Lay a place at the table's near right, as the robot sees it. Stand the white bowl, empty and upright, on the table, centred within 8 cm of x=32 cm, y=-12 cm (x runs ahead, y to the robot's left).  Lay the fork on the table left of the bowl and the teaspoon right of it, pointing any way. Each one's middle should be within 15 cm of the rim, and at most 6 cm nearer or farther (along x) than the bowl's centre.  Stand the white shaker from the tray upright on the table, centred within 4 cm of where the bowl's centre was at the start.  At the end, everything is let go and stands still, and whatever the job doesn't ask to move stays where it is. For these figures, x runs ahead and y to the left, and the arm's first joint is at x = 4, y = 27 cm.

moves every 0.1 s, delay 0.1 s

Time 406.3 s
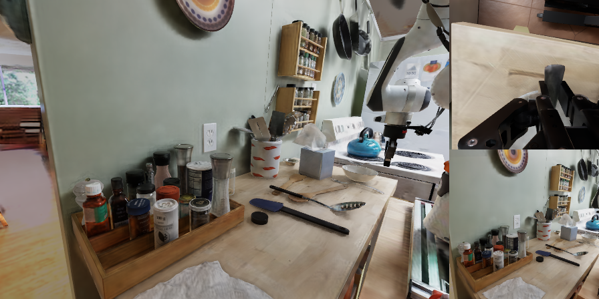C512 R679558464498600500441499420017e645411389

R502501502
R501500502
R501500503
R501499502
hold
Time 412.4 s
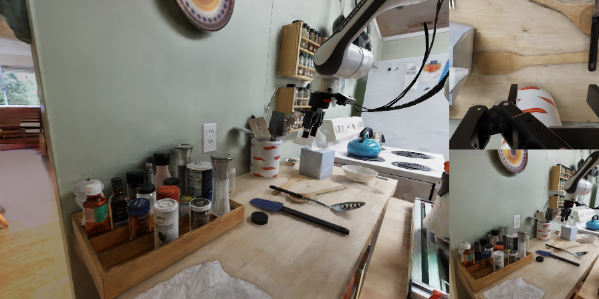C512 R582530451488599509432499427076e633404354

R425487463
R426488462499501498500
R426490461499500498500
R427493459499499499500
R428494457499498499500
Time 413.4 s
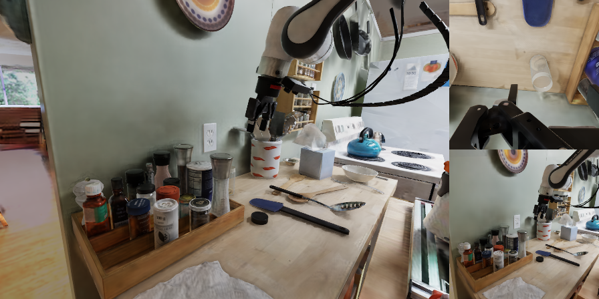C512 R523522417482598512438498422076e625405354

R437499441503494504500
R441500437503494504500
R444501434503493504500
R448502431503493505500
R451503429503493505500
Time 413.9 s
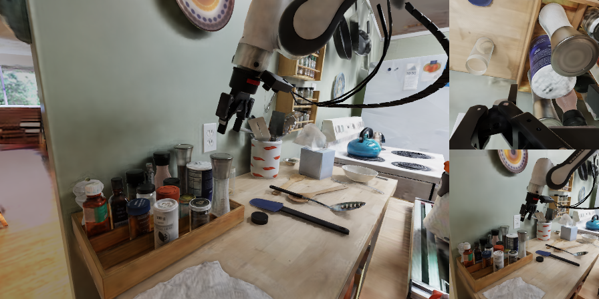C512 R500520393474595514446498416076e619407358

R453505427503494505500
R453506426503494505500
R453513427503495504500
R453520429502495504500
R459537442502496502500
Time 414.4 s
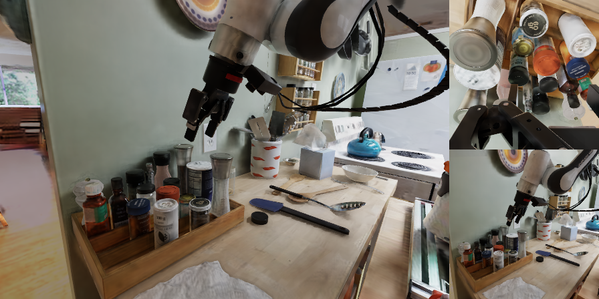C512 R483520363464592515456498410076e610410364

R465551455503497501500
R476557477503499500500
R484556492503500499500
R490539502503501499500
R492521506503501500500
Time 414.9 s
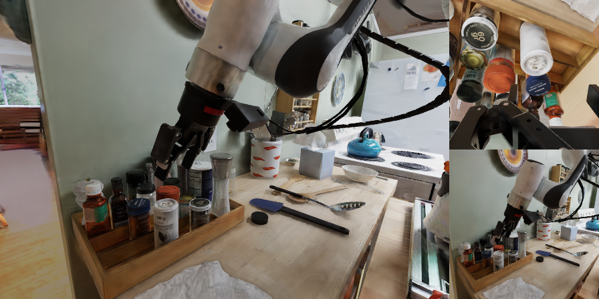C512 R474538347462592513461497408076e595419370

R493507505503501501500
R495501505504501501500
R497500504504501501500
R498501504504501501500
R500502504503501500500
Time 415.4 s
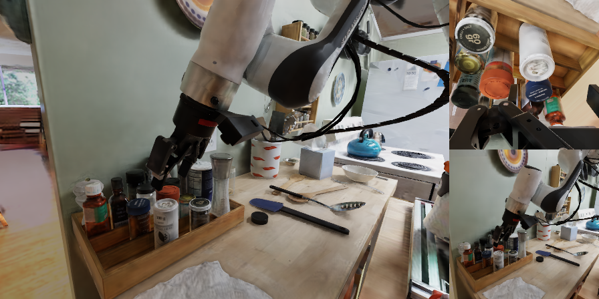C512 R473539347461591514461497408076e592421371

R501502504
R501501504
R501500503
hold
hold
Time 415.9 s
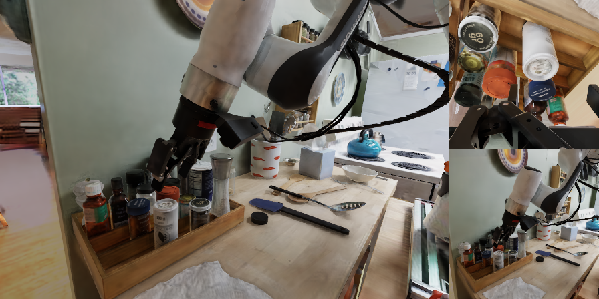C512 R473540348461591516460499408076e591422371

hold
hold
R503511501500502500500
R505523502500505500500
R502534504500507500500
R499542504499508499500
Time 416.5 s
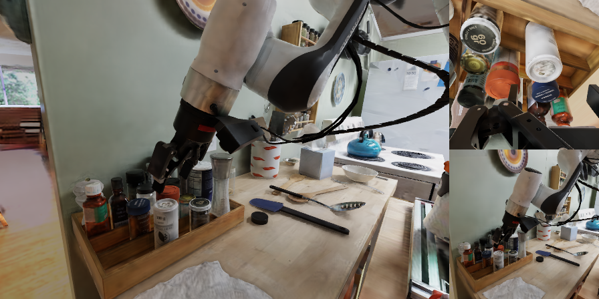C512 R473542349461590518457500410076e590422370

R495540504499506499500
R490534503498503500500
R488526502
R489520501
R491513499
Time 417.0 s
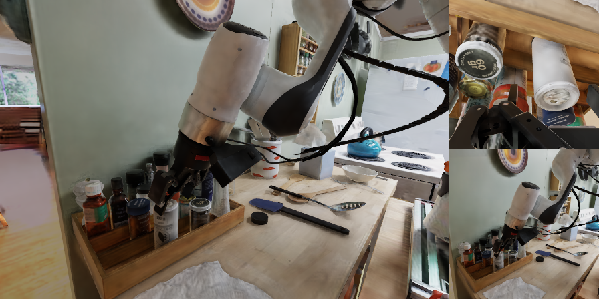C512 R473554352464591521452501412076e584428371

R493508497
R495504496
R497503496
R498503497
R498503497
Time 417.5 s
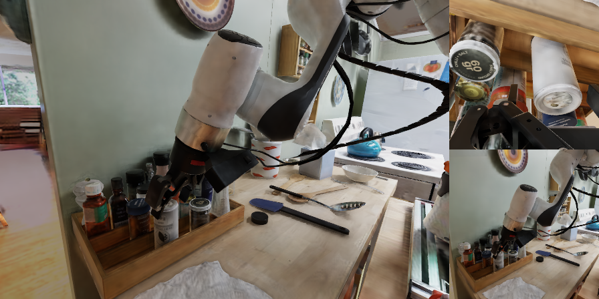C512 R471556352464591521451501413076e582430372

R498503497
R498502497
R498502498
R499501498
hold
hold
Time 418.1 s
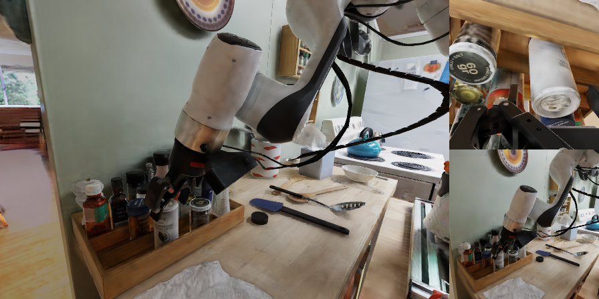C512 R471557351463591519452499412076e582430372

hold
hold
R500499500501500500460
R500499501501500500460
R500499501501500500460
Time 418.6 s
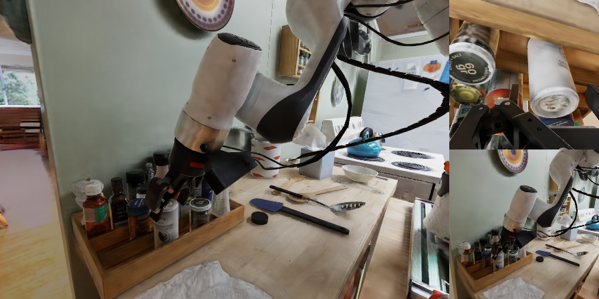C512 R471557351463591519452499412069e581430372

R501499501500501500460
R501492501500501500460
R501485501500501500460
R501473501500500499460
R502461501500500499460
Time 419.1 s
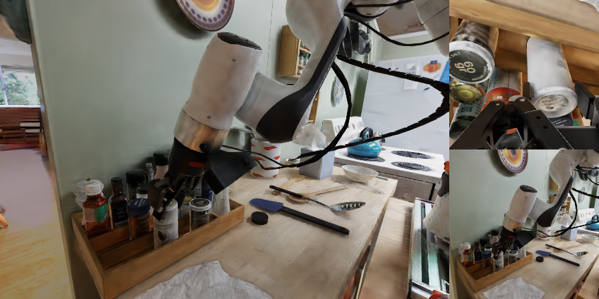C512 R470555351462591519452498412051e582429372

R505451500
R508446501
R514450502503500498490
R519456502503500497490
R521471502503500497490
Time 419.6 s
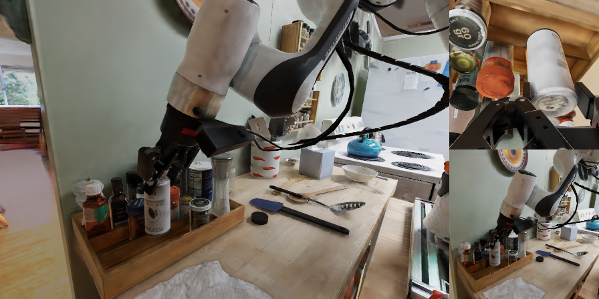C512 R467541349460590517452496412051e587425370

R521483503503500496490
R520493504502500496490
R518497505502500496490
R516498505502500496490
R515497505502500496490
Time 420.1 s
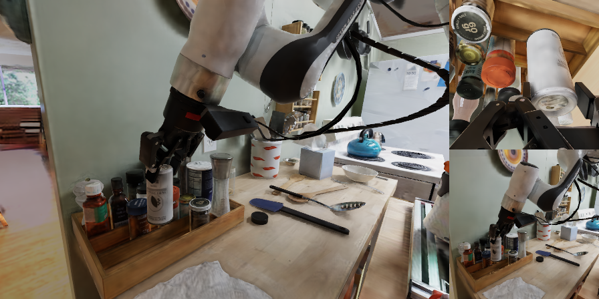C512 R469536349461590519451497413051e591421369

R512495504501500497490
R509495502
R505496501
R502499500
hold
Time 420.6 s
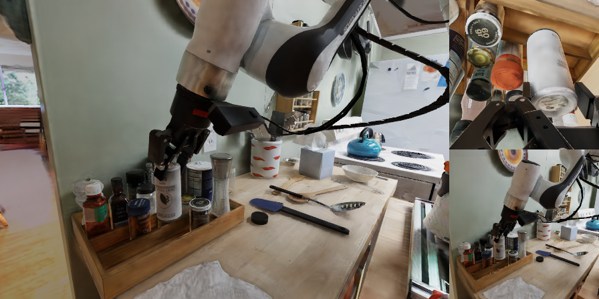C512 R473535350463591520452499413051e593420369

R498502500
R498502500
R497501500
R497501499
R497501499
R497501499
R497501499
R497501499
R497501499
R497501499
R497501499
R497501499
R498501499
R498501499
hold
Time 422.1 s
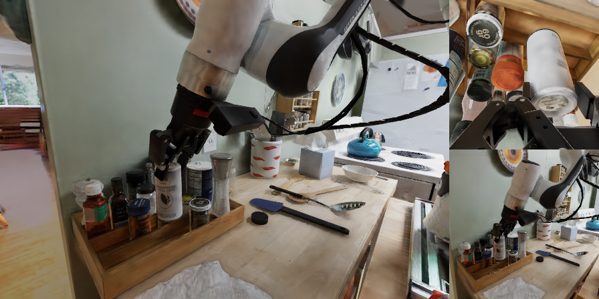C512 R472535350463591520451499413051e593420369

hold
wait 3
R512497501
R524495502
R549491506501506500490
R572486511501512500490
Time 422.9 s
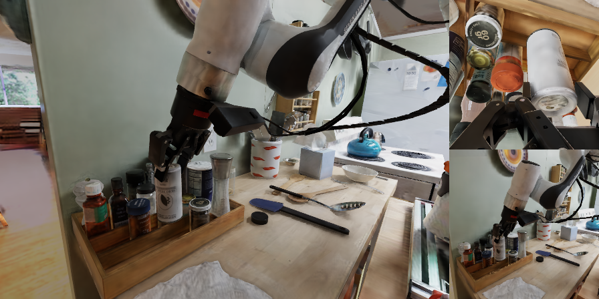C512 R473536350464591519451499413051e594419368

R590482522501522501490
R600480532502530502490
R600482546503536502490
R597485556504540502490
R585490566504543502490
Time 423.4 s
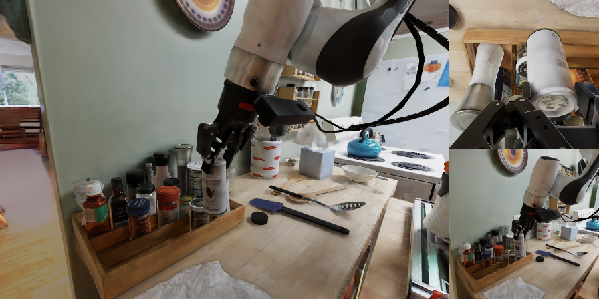C512 R498532355472592526429498430051e611409359

R575493573504544501490
R562498577504544501490
R551501579503544501490
R541506580503545500490
R533509580502545500490
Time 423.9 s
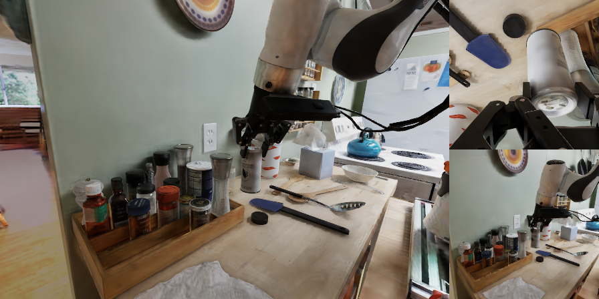C512 R521531383491591540402499480051e623406354

R525511581501544500490
R516514583501544500490
R510516587501542499490
R507519590501540499490
R505522591500535499490
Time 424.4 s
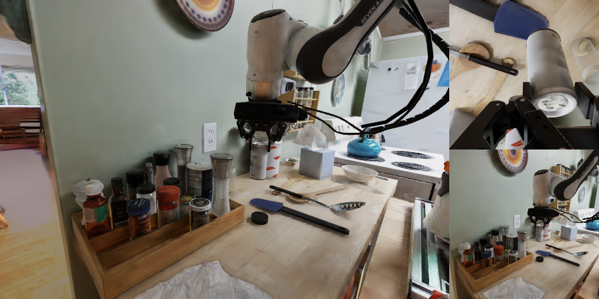C512 R529534410510591540404499527051e618408363

R505524592500530499490
R503533582501520499490
R500542572501512499490
R498546550501507498490
R495547532501504499490
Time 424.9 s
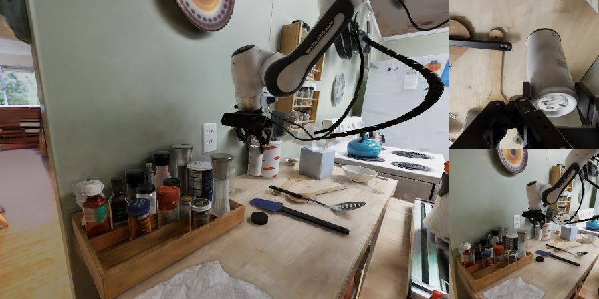C512 R531543440522591535416500554051e607415381

R492540519
R492533512
R493524508
R494518507
R496510506
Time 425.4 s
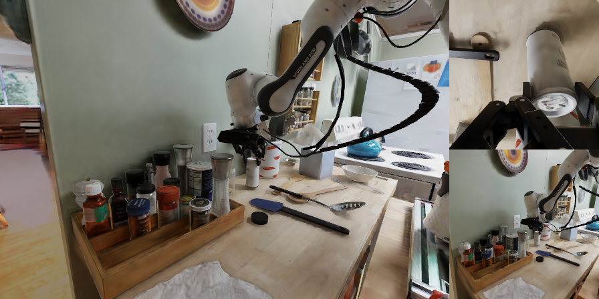C512 R530557446524591533417502555051e601423390

R497505505
R498502505
R499501505
R499501504
R500502503
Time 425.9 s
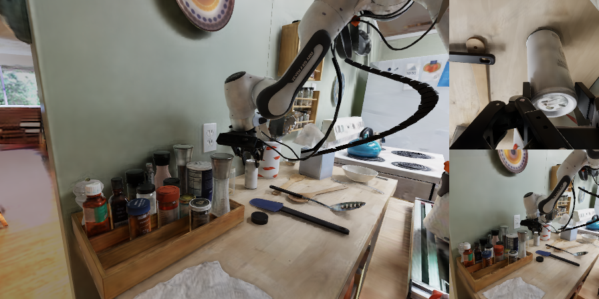C512 R529558447524591534417501556051e599424392

R500502502
hold
hold
hold
hold
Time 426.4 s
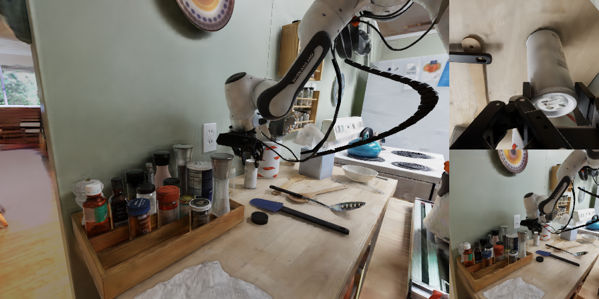C512 R529558448523591535417499556051e599424392

R501500499500500500536
R501500499500500500536
R501500499500500500536
R501501499500500500529
R496490491500500500520
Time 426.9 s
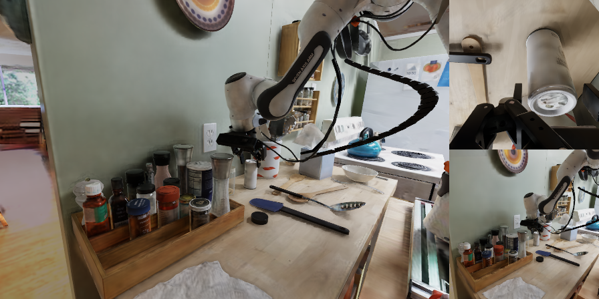C512 R529558448523591535417499556072e599424391

R492480483500500500511
R491462466
R492445451
R500442449
R510445451
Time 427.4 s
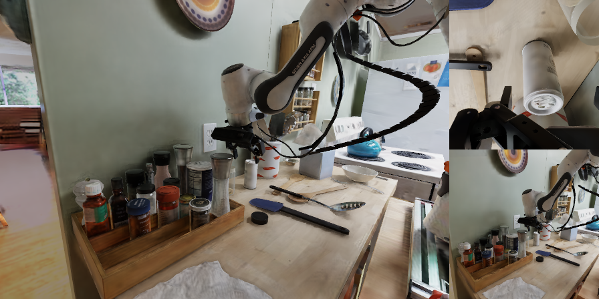C512 R522549438520591536417497555088e601421387

R517462466500501497500
R519478480499501496500
R519489490498501496500
R516495494498501496500
R514496495498501497500
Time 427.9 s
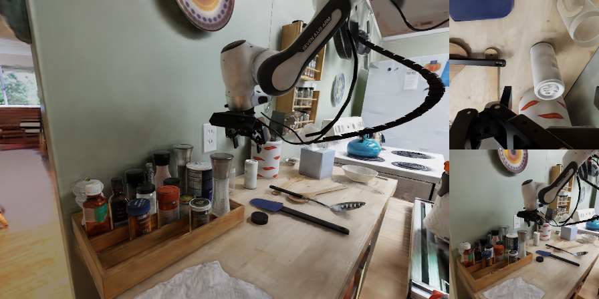C512 R523541431520591537417496555088e605416379

R513495495498501497500
R511494496498500497500
R507494497
R503495498
R501498498
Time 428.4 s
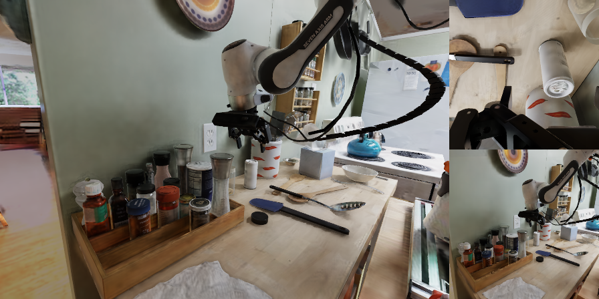C512 R526540430523591535417499556088e606415378

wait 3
R499501501
R498501501
R498501501
R498501501
R498501500
R498501501
R498501500
R498501500
R498501501
R498501500
R498501500
R498501501
R498501501
R498501500
R498501501
R498501501
R498501501
hold
hold
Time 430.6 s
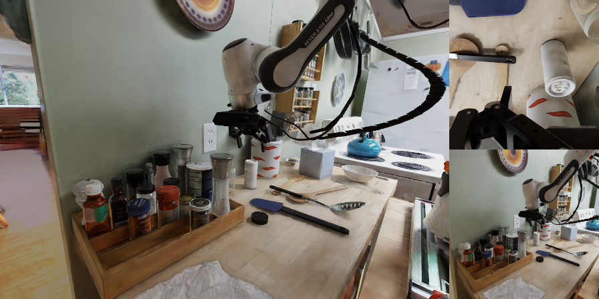C512 R526540430523591535417500555088e606415378

hold
hold
hold
hold
hold
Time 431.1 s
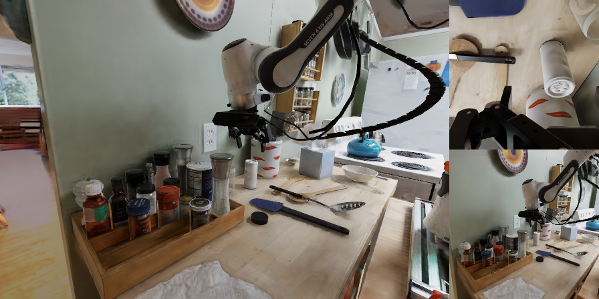C512 R526540430523591535417500555088e606415378

done
